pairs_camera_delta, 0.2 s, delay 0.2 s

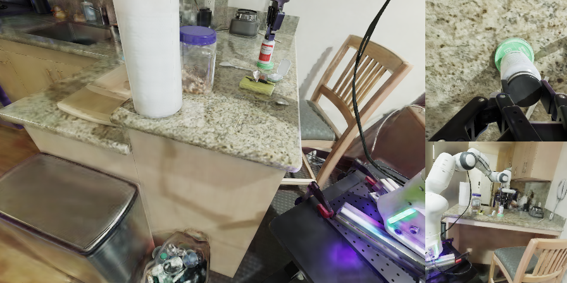R 225 -415 804, -8 74 67, 2 67 -74, 39. Camera 329, 8 -74 -66

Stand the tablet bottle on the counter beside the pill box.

position x=-35 y=+42 z=-94 rotation rx=-2.8 ry=+25.4 rz=+23.1 grip=-38
